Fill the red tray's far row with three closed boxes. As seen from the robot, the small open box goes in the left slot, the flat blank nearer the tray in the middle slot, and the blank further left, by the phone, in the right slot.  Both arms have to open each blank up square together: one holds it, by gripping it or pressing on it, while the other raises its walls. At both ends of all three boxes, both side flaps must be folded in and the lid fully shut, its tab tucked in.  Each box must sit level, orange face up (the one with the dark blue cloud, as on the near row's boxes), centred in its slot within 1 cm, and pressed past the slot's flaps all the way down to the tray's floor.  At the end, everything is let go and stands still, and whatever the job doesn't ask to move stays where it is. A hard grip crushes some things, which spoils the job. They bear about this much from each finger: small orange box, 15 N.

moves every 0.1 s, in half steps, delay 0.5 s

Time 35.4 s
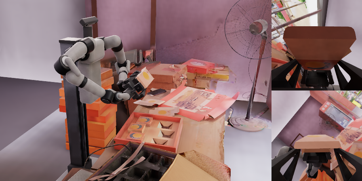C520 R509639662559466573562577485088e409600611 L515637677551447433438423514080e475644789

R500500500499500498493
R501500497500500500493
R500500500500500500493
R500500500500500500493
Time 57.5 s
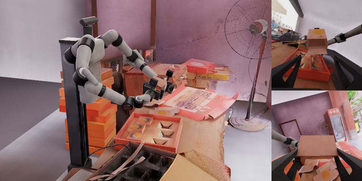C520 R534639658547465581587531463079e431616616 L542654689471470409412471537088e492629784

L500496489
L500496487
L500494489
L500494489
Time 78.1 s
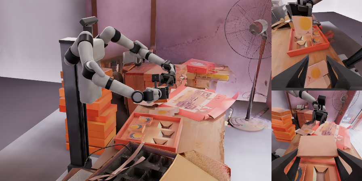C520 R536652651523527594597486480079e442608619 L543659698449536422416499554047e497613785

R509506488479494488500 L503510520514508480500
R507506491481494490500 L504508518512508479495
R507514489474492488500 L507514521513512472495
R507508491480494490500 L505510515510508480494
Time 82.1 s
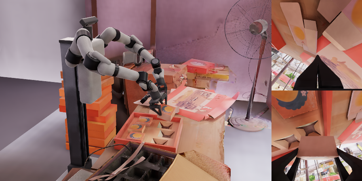C520 R542679642543590504543476587079e444597621 L552691723526589462511537592000e489605798

R499512492484490491500 L500500494
R500512494486490490500 L500500494
R498514494488490491500 L499500496
R495514493487492494500
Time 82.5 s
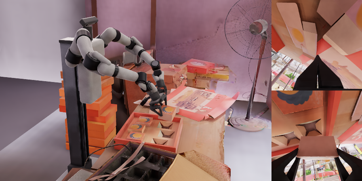C520 R542680642548588498537482591079e444597621 L552694722526589462511537592000e489607797

R494512494493496498500
R494510496
R498510494
R498514494
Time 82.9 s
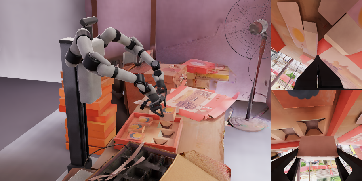C520 R543682641555583493528490595079e443598621 L552694721526588461511537592000e489607797

R497516492
R498516494
R499514496
R499514496
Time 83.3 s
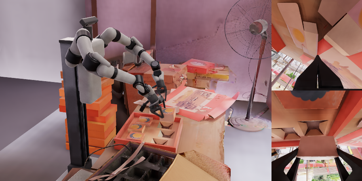C520 R543684641557582491525494597079e443598621 L551694721526588461512538592000e489608797

R499516496
R497514497
R497508497
R499506496
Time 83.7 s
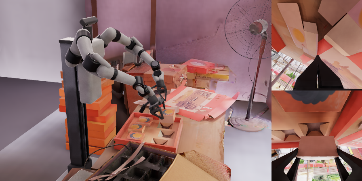C520 R543685641557582491525494597079e443600621 L551694721526588461512538592000e489608797

R499504496
R498504494
R499504496
R498504494
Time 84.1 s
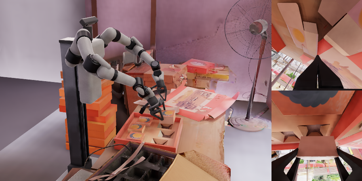C520 R543687641557582491525494597079e444601621 L551694721526588461512538592000e489608797

R497504497
hold
hold
hold
hold
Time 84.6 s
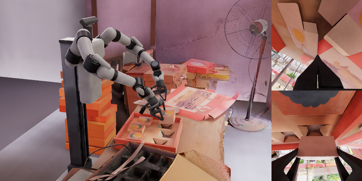C520 R543687641557582491525494597079e444601621 L551694721526588461512538592000e489608797

R495514498
R487528498
R485534499
R492530501
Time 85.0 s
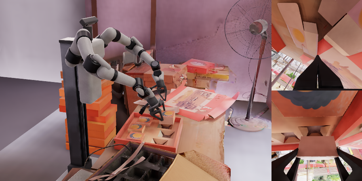C520 R542688641557582491525493597079e444601621 L551694721526588461512538592000e489608797

R499516496
R496512501
R490510502
R483508500
R480506499
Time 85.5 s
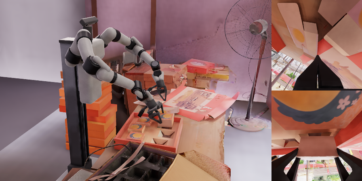C520 R540693640557582491525494597079e443603621 L551694721526588461512538592000e489608797

R480506497
R489508498499500509500
R494512500497500514500
R504508501497500514500
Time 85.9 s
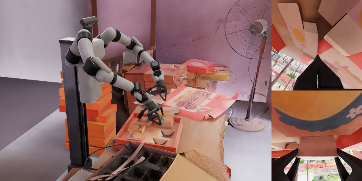C520 R540695640557581490525494597079e443604621 L551694721526588461512538592000e489608797

R509506501496500512500
R511500500497502510500
R515494501
R520490501
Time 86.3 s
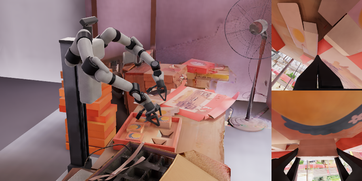C520 R537696639555583491525495597079e442604620 L551694721526588461512538592000e489608797

R519490500
R517490500
R513490500
R511490500
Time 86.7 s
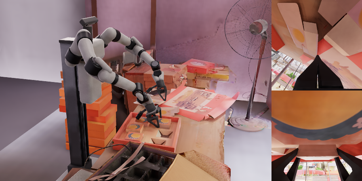C520 R537699640548587489525498597079e446605622 L551694721526588461512538592000e489608797

R509490501
R508490499
R508490499
R508490499
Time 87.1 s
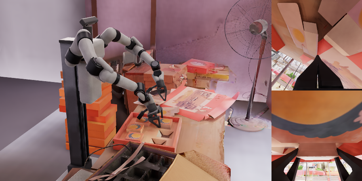C520 R539699640547587489525499597079e447605623 L551694721526588461512538592000e489608797

R506492500
R504494501
R504496501
R503496501
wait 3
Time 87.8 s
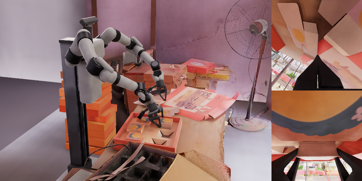C520 R539698640547587489525499597079e447605623 L551694721526588461512538592000e489608797

hold
R499500498500500500514
R499500498500500500507
hold
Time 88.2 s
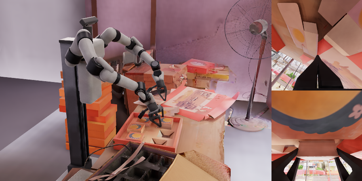C520 R540698640548587489525499597079e447605623 L551694721526588461512538592000e489608797

hold
hold
hold
R502478499499500498500
R506452500
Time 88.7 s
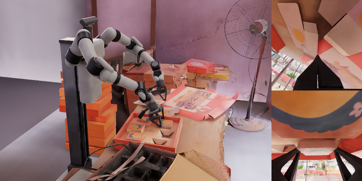C520 R540697640548587489525499597087e448605623 L551694721526588461512538592000e489608797

R521440493497500497500
R533446486496502495500
R520472491497502497495
R505494496498502501495
R498504501501500502495
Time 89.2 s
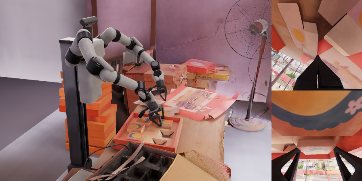C520 R540695640548587489525498597087e447604623 L551694721526588461512538592000e489608797

R499506503501500502495
R498504501500500500495
R499502503500500500495
R498502501500500500495
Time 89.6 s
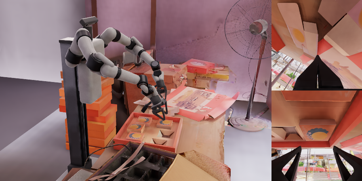C520 R545686638551585487526500597083e448599623 L551694721526588461512538592000e489608797

R498504501500500500495
R498502501500500500495
R500502500500500500495
R500502500500500500495
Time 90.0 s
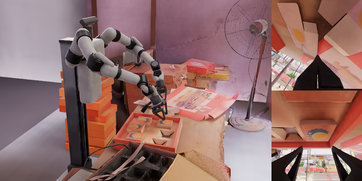C520 R545686638550586487526500597076e448599623 L551694721526588461512538592000e489608797

R499502503500500500495
R499502503500500500495
hold
hold
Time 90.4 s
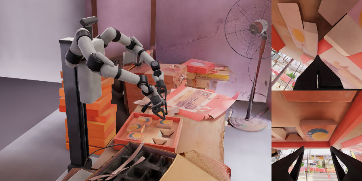C520 R545686638550585487526500597068e448599623 L551694721526588461512538592000e489608797

hold
hold
R500510500
R498522501
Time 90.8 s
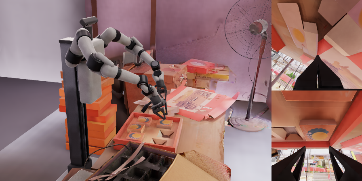C520 R545686638550585487526500597061e448600623 L551694721526588461512538592000e489608797

R497530503
R497530497
R499520498
R500514500
R500514500
R500516500
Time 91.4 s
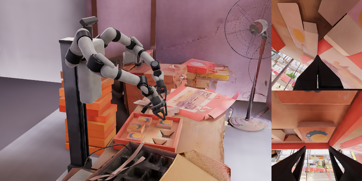C520 R545688639550585487526500596060e448601623 L551694721526588461512538592000e489608797

R500512500
R500508500
R502508499
R499514498
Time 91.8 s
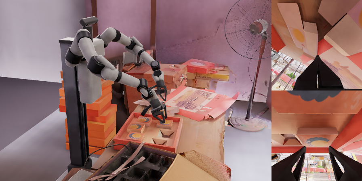C520 R544692638550586486527500596060e449603624 L551694721526588461512538592000e489608797

R498514501
R498510501
R496510499
R496510499
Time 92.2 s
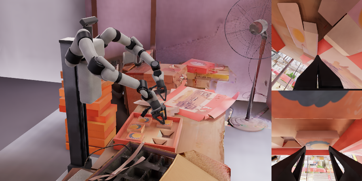C520 R544694639550586486527500596060e449604624 L551694721526588461512538592000e489608797

R496510499
R496510499
R496510499
R496510499
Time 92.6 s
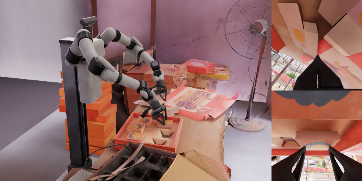C520 R545695639550585486527500596060e449605624 L551694721526588461512538592000e489608797

R496508499
R494508500
R494508500
R494508500
R494508500
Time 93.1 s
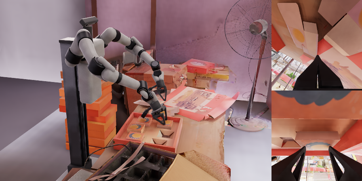C520 R545695638551585486526500596060e449604624 L551694721526588461512538592000e489608797

R494508500
R488470507
R479432514
R468412535510496505500
R469406543517494505500
R469422560520492508495
R476430575522490509495
R500458572520490508495
R527480563517492505495
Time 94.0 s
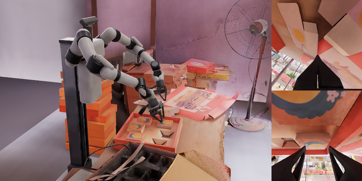C520 R540690643548587490525497597060e447601623 L551694721526588461512538592000e489608797

R531494561517494505500
R529516564519492506495
R534532554519492506500
R535538549517494507500
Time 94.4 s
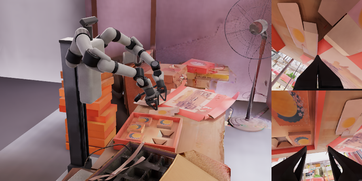C520 R534678657541591507520484597055e444594621 L551694721526588461512538592000e489608797

R526542550517492507500
R523538547517492505500
R516534539515494505500
R513526531512496504500
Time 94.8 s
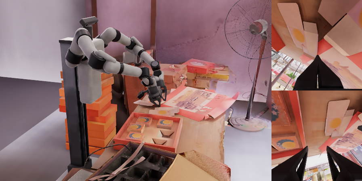C520 R539680668537591519516474595048e451598625 L551694721526588461512538592000e489608797

R513506519508498499500
R510504516
R510506511
R511508513
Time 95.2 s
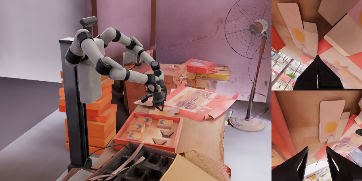C520 R543689676531590529514465593047e458607631 L551694721526588461512538592000e489608797

R510504511
R512500509
R511498507
R510498505
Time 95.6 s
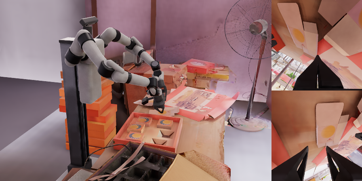C520 R544695681528590534513461591047e461611635 L551694721526588461512538592000e489608797

R510498505
R510500505
R510496505
R511492500
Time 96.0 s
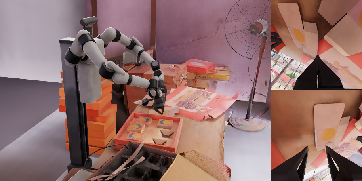C520 R544697683528590535513461591047e462614637 L551694721526588461512538592000e489608797

R510490498
R510490498
R510490498
R509488497
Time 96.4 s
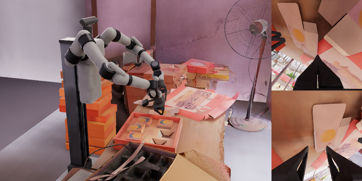C520 R544699684528590535513461591047e462615637 L551694721526588461512538592000e489608797

R508490497
R506494498
R504496499
R501498497
hold
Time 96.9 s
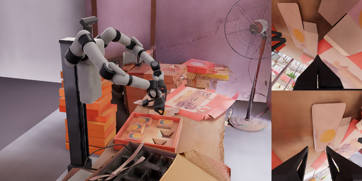C520 R544699684528589535513460591047e463615638 L551694721526588461512538592000e489608797

hold
R506508504 L499508498
R512518509 L498516494
R512526515499500503500 L498520494
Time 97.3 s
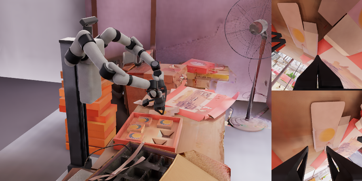C520 R545699684529589535513460591047e463615638 L551694721526588461512538592000e489608797

R503524520 L494518496
R497522520 L495522493
R498522518 L495528491500502500500
R497520514 L493526492
R497514514 L494522494
R500510513 L496522495
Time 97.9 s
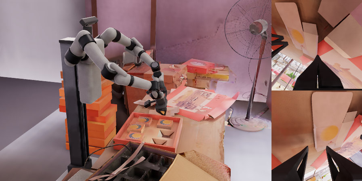C520 R548701685530589534513461591047e465616641 L551696720526588461512537592000e490609796

R499506509 L496520495
R496506508 L497516497
R498506513 L499510498
R499506522 L499508498
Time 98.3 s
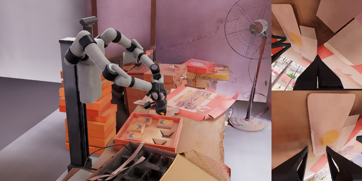C520 R548704687529590534513461591047e466618643 L551700719526588461512537592000e490612795

R499504528 L499504498
R499502526
R497498520
R496494518
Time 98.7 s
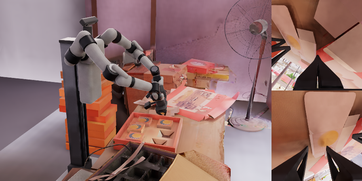C520 R548705688529589534513461591047e466619644 L551703719526588461512537592000e490614794

R497488520
R496482518 L499500496
R498476518 L498498494
R496476518 L497498492
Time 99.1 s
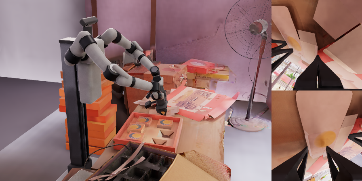C520 R549705691529589534513461591047e467619646 L551704719526588461512537592000e490614794

R495478523 L498498494
R494482524 L498498494
R494486524 L498498494
R495488523
